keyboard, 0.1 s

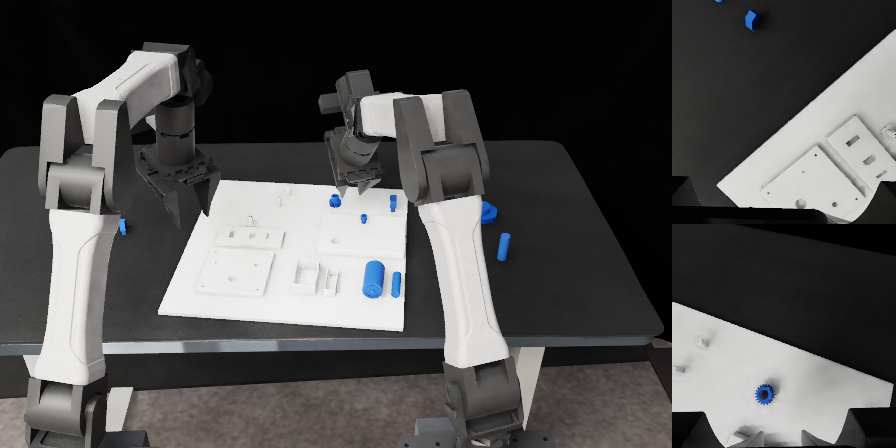R 26 718 1078, -17 78 60, 96 -1 28, 32. L -231 658 922, -12 99 8, 76 4 65, 50. Camera 776, 0 59 81, 100 0 0

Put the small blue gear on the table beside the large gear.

R> a2 w1 x1 L> d2 x1
